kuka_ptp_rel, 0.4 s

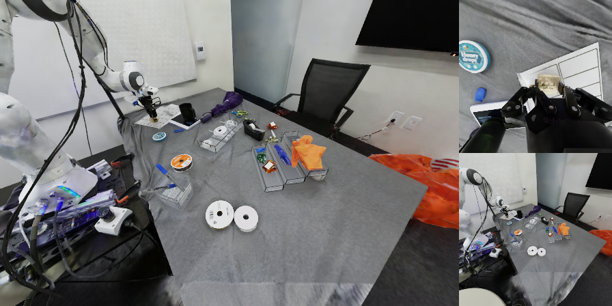R joints 32 35 13 -119 -14 151 45, 399 416 37, -3 0 -100, -15 99 0, 52. Camera 314 -653 535, 39 62 -67, 82 -58 -6

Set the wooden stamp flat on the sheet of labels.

PTP_REL {A1 0.07, A2 0.72, A3 -0.19, A4 0.27, A5 -0.06, A6 0.41, A7 -0.14}
GRIP(11.1)
